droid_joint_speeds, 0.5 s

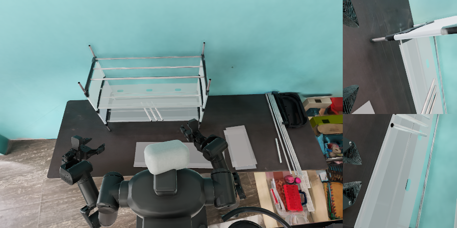R joints -2 -20 9 -140 -42 75 -20, 470 -115 152, 76 28 -59, 35 -94 0, 29. L joints 13 16 45 -132 -17 54 -81, 372 435 175, 73 -34 -59, -41 -91 2, 92. Camera -129 -34 1360, 50 0 -87, -3 -100 -2

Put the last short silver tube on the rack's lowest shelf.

[0.74, -0.38, -0.76, -0.11, -0.11, -0.42, 0.40, 0.62, 0.00, 0.00, 0.00, 0.00, 0.00, 0.00, 0.00, 0.00]
